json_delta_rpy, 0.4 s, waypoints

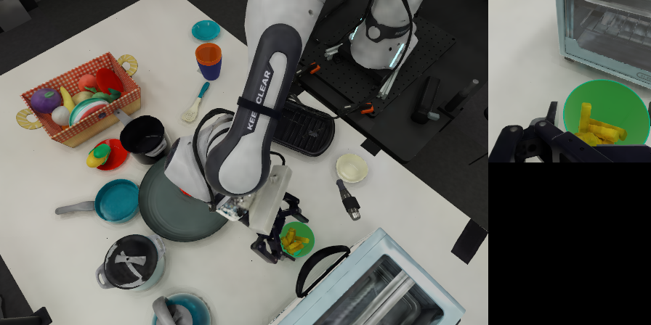R 588 253 71, -34 74 -58, 91 42 0, 88. Camera 786 289 769, -30 -34 -89, -75 66 0

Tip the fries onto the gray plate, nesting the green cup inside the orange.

{"arm": {"position": {"x": -0.4, "y": 0.0, "z": 0.1}, "rotation": {"roll": -0.1, "pitch": 0.1, "yaw": 0.1}, "grip": 0.70}}
